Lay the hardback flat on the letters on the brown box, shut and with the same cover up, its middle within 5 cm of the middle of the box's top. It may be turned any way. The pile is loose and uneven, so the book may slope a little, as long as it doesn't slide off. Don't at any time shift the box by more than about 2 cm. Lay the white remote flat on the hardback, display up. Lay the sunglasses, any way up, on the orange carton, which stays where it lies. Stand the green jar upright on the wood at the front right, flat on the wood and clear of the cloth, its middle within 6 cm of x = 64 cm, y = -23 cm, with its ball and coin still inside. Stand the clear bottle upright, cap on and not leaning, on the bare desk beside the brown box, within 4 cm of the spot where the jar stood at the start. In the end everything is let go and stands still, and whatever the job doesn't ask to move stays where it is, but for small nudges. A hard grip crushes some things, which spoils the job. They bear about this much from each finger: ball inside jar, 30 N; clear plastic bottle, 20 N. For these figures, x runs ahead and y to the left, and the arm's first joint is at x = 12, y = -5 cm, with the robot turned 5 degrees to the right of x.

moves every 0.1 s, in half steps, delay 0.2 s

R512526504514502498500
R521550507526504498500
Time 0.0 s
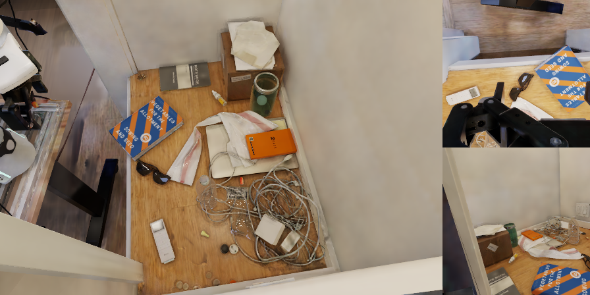C564 R401632336489599504492495600088e291569350

R542594515547512495500
R556630518563516492500
R569656520568526490494
R573670520567532492494
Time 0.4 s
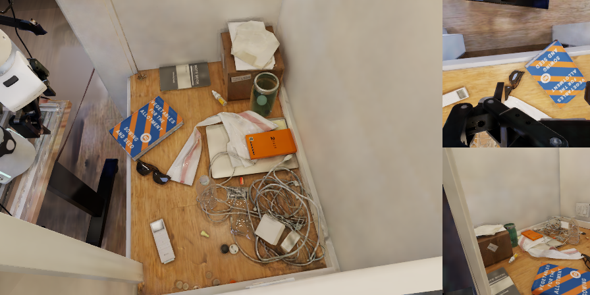C564 R407644338493596527498473596087e297567347

R574674522556540493494
R576674523546544494500
R575676521529546497500
R572676517514548498500
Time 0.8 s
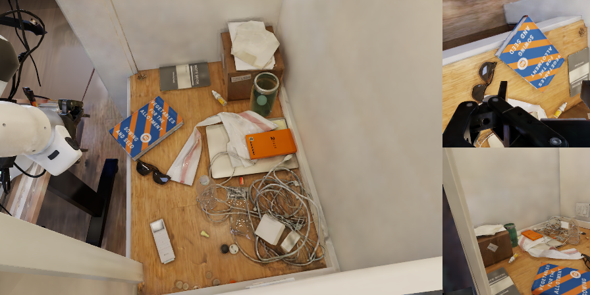C564 R417670341505584555515445582080e311565344

R568678512496546500494
R563678510483544502494
R556672509465538502495
R553668507453532505500
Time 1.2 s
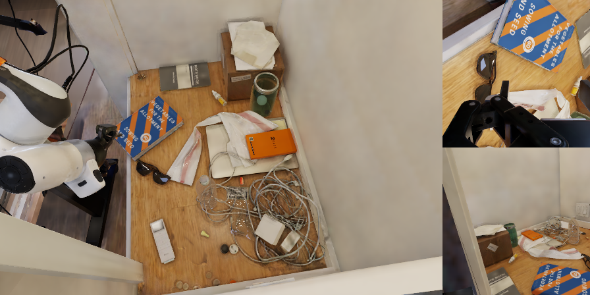C564 R427696343519584551535446576074e330566345

R544650507440524503500
R538634504432520501500
R530602502427514494500
R524576501425512488500
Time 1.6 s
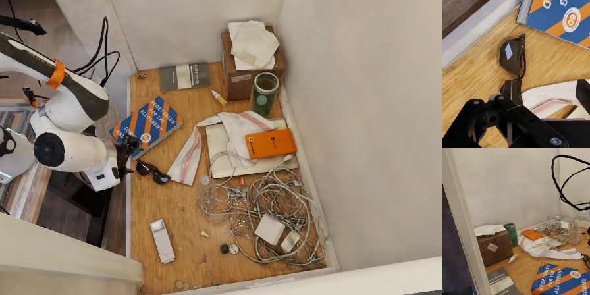C564 R433715343523594526544466583073e346569351

R517552498436508485500
R512538495446506483500
R508530488464504486500
R506528485478504491500
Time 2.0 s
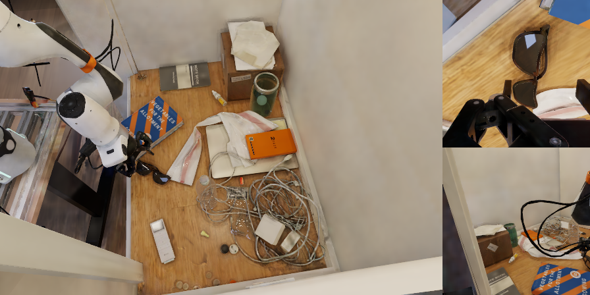C564 R437726345530595489546495589073e360576363

R504518484489504495500
R507506486495502497500
R510498489
R510494494
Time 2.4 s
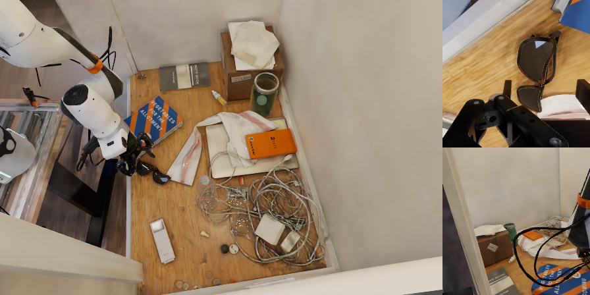C564 R436729344532593483547501588073e365580366

R507496495
R507496495
R505496496
R504498497
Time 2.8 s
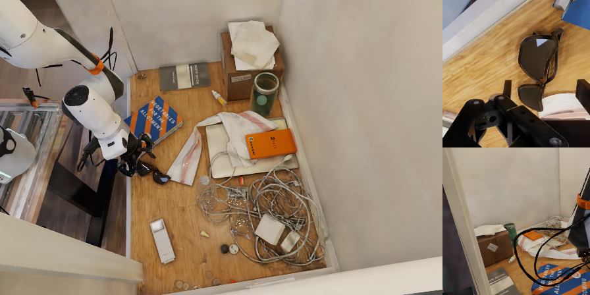C564 R437729344532593482547500588073e365580366

hold
hold
hold
hold
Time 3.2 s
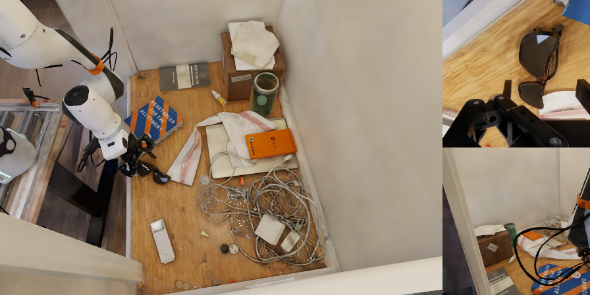C564 R437729343533593482547501588073e365580366

hold
R500512500
R501524498
R502540496
R503554495
R502552496
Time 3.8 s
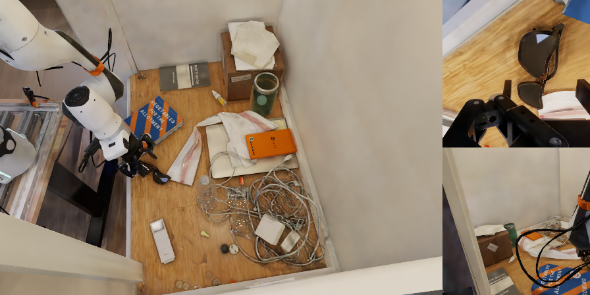C564 R438730343533593482547500589073e368581364

R504546497
R504530502
R504516505
R504506505
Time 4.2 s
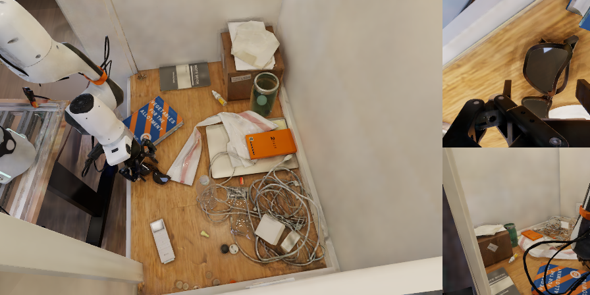C564 R438737342532593482547501588073e373585361

R504502505
R503500504
hold
R499502502501500498460
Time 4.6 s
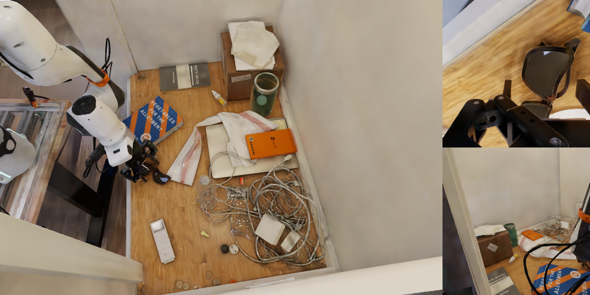C564 R438738342533593482547501588073e374586360

R499502502500500500460
R498502499500500500460
R496502498500500500460
R498500499500500500460
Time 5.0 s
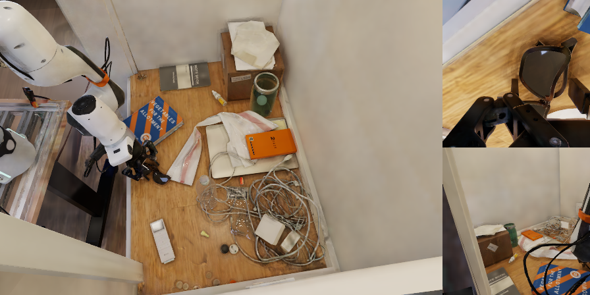C564 R439738343533593482547500588049e374586360

R498500499500500500460
R497500501500500500460
hold
hold
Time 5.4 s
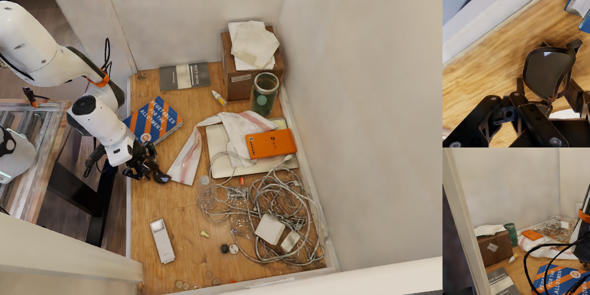C564 R439738342533593482547500588048e373586361

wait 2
R497492501
R497482501
R497462501
R497440501
R496428503
R495422511
R493438514505496503490
R492458516505496503490
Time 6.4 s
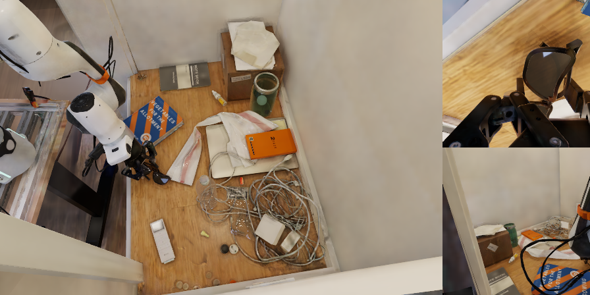C564 R439732340534592479549502587048e370584364

R488474514505496503490
R488484510505496503490
R489488508505498503490
R494486508505498503490e479486502
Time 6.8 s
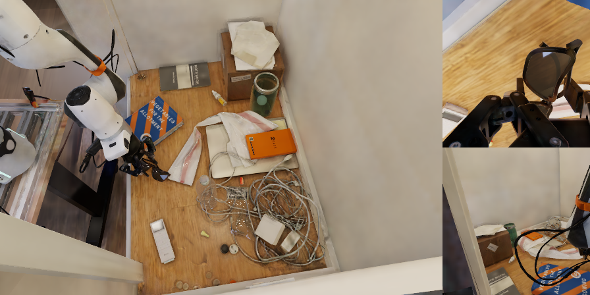C564 R439728341534592480548501588048e366581367

R496486507
R498486508
R498492508
R498498504
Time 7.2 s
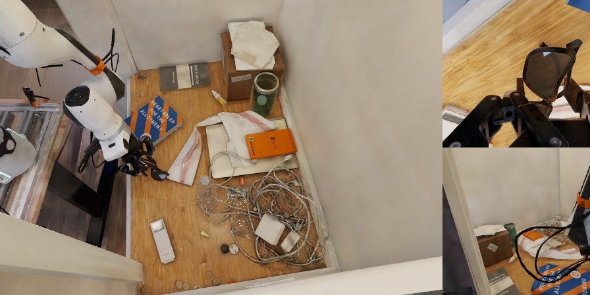C564 R439727342533593482547500588048e364579367

hold
R500504496
R502504496
R504504497
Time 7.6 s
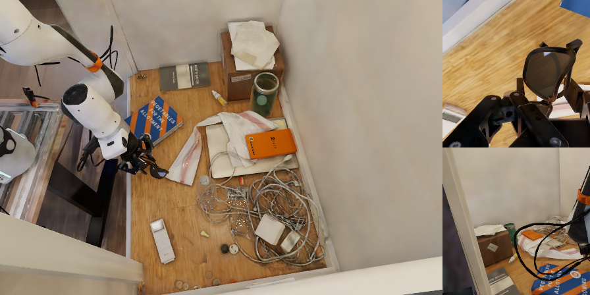C564 R438726343533593483547500588048e363578367

R503504499
R503504499
R503504499
R503504499
R503504499
R522488505505498498490
R545472509512496495490
R587454518520490492490
R620438524527484491490
R652432529529478492490
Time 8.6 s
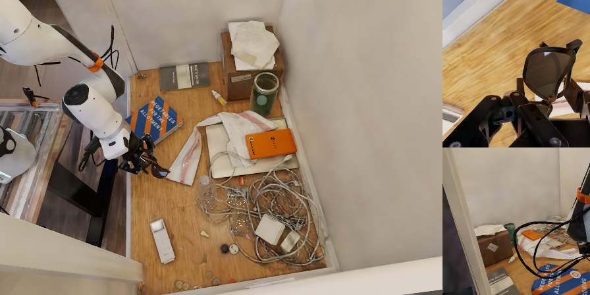C564 R442725344534593486546496589048e363578365

R670434532526474493490
R681448537520468497490
R685464539513466497490
R688486536504464500490
